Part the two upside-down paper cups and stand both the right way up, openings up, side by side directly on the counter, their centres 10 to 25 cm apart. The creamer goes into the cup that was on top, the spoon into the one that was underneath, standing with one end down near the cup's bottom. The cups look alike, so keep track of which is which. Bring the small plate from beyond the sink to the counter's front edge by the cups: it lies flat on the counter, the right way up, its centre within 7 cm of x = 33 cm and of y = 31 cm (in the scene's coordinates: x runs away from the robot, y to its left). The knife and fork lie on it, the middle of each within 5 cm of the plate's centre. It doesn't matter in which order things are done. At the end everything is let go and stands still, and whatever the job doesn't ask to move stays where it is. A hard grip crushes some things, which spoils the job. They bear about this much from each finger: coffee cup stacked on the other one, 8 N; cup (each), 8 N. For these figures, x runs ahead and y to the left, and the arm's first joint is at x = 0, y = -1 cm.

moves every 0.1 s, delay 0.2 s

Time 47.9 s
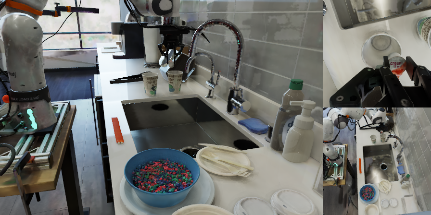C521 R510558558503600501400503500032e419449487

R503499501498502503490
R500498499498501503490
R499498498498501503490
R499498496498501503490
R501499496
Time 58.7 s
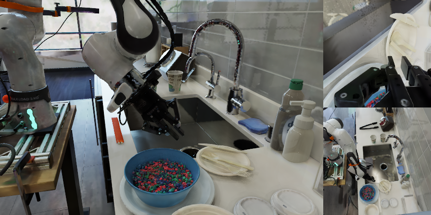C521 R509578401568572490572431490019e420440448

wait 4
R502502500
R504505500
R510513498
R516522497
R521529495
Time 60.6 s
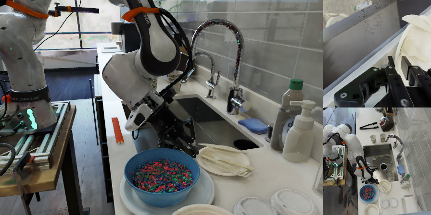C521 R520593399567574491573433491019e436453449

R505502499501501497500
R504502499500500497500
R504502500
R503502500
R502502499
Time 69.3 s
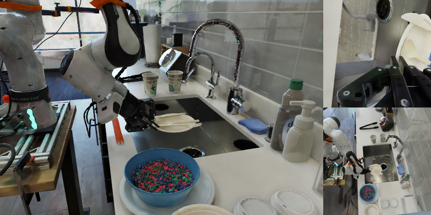C521 R487586434559570539559429539008e413437447

R455487563504470497492
R456488565504470498492
R457488568504469498492
R457489569503469498492
R458490569503469498492
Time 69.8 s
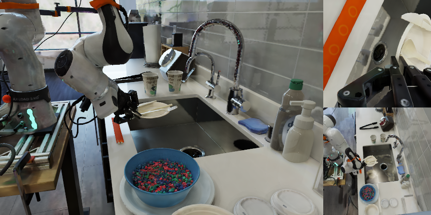C521 R471585455541568560539427556008e407434447

R458490569503470499492
R458490569503470499492
R458490570503470500493
R460491572503471500492
R462492574502473500493
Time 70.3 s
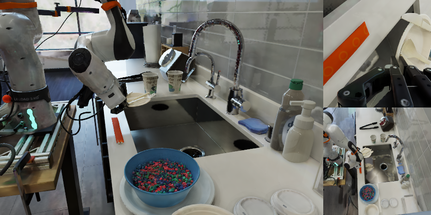C521 R456585480516567572515426566008e403433452

R466494571502477500493
R471496568502481500493
R479498562501487500493
R485500558501490500493
R490503556500493500493
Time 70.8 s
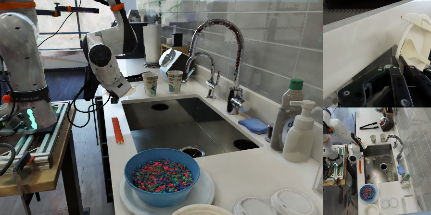C521 R443584506494565575495424565008e402433459

R493506557499495500493
R496510555499497501493
R497513554498498501493
R499520542498498501493
R500525531497499501493
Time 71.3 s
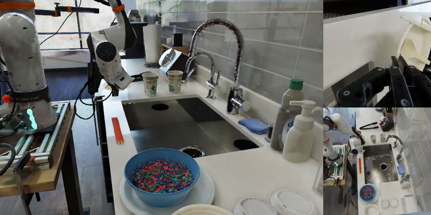C521 R439584527491565575490424564008e403434467

R502526518496500501493
R503526510496500501493
R503521506496500501493
R503516505496500501493
R502510506497500501493
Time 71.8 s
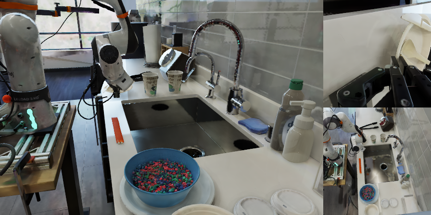C521 R439591533490568573489427567008e408437473

R501506506
R500503506
R500502506
R500502506
R500502506
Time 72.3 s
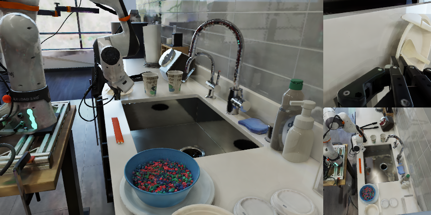C521 R439594534490570571489428569008e411439475

R500502505
R500502503
hold
hold
hold
hold
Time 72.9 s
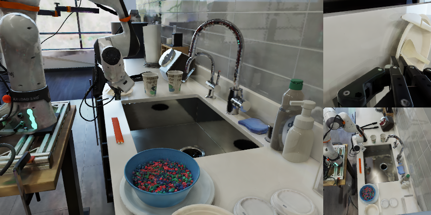C521 R439594535490570571489428569008e411439476

hold
R500498500500500500514
R500498500500500500505
hold
hold
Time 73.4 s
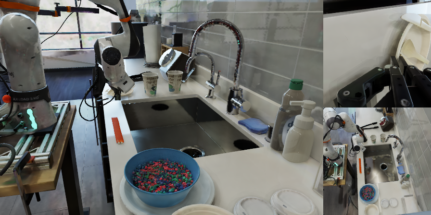C521 R440594535490570571490428569017e411439476

hold
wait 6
R500497497
R499495494
R499492490500499500506
R499489486500499500506
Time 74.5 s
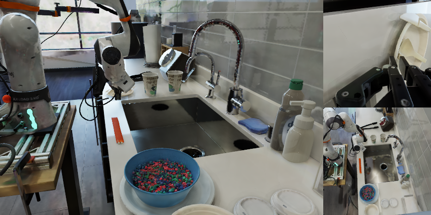C521 R440594535490570571490429569012e411439475

R500483480
R502478475
R502479475
R501481479
R498486485
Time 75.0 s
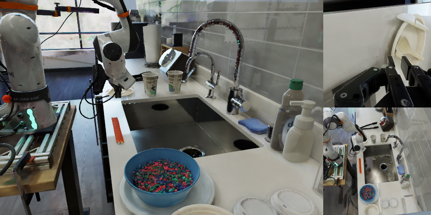C521 R441590531489571570489430570019e407437472

R496492490
R496496493
R496498494
R497499494
R497499495
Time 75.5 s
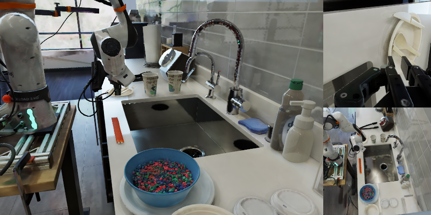C521 R441586528490571570489430570019e403434469

R498498496
R499497498
R499497500
R499498501
hold
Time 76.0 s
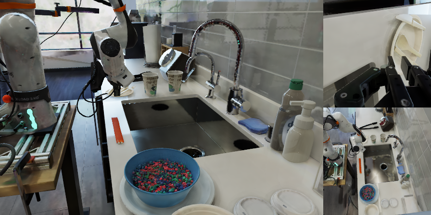C521 R441586527490571570489429570019e403434468

hold
hold
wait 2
R501499503498497499500
R501498506496495498500
R502493515489487497500
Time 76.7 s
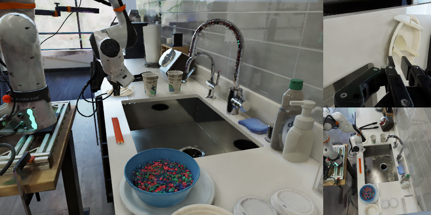C521 R440586527489570571489429569019e402434468

R503489524483481495500
R505485537477474493500
R505481547474470491500
R506482551474470490500
R507488542481478491500
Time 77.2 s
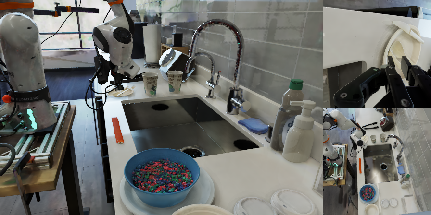C521 R439582532474582551466443575019e399433469

R509490545481478491500
R509492547479474491500
R508491555476469491500
R507490565474467492500
R506491569474467493500
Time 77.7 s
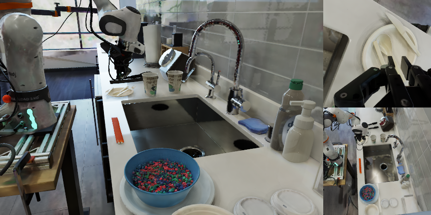C521 R440574545474595514433472568019e397434474

R506495567475469494500
R507499564477472495500
R505504553482479497500
R504508544487485499500
R501511532493491501500
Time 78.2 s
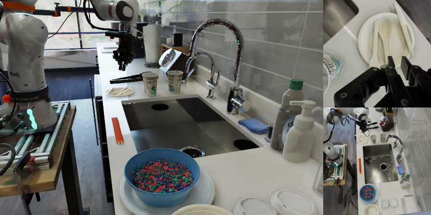C521 R442566563488596473408499539019e402440487

R500511524496495501500
R497510518498497502500
R495509516
R493508516
R493509515
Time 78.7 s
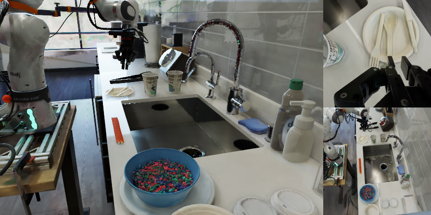C521 R444567566489594468406501535019e405445494

R493509514
R494507510
R497504506
R499501502
hold
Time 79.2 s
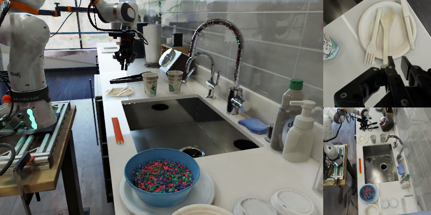C521 R442570570489594467406500533019e405447497

R500497498
R500497498
R499498498
R499498498
R499498498
R499498498
R499498498
R499498498
R499499498
R499499498
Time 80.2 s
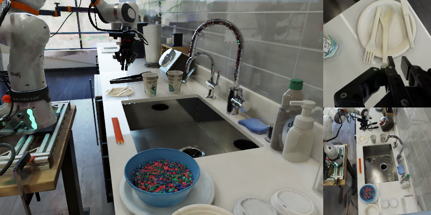C521 R443569571488594467406500533019e406448497

R499500498
R499501498
R499501498
R499501498
hold
hold
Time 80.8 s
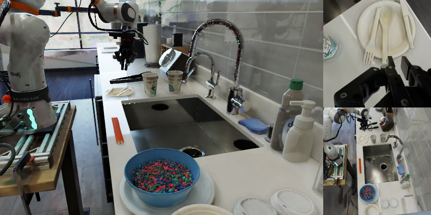C521 R442569570488594467406500533019e406447497

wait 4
R501505502
R502510502
R504522502
R507535503
R509547504
R511555505
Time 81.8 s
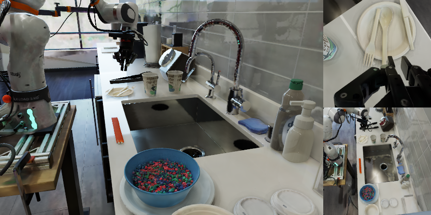C521 R442572569488594467406500533019e406448498

R510552505
R509546506
R508536507
R508529507
R509522508
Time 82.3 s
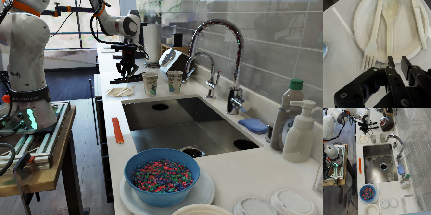C521 R443588568486594468406498534019e410453502

R509518508
R509513508500499497500
R509510508500499497500
R509509508500499497500
R509508507
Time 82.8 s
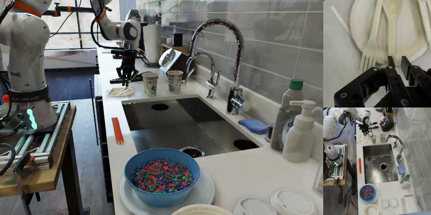C521 R443592569486594468406498534019e411456504

R508508506
R507507506
R504506505
R502504504
R500501502
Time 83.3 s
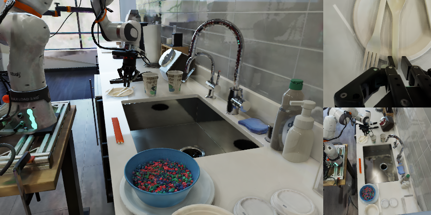C521 R445593570488594468406499533019e412457505

hold
R499498500
R499498499
R500498498
R500498498
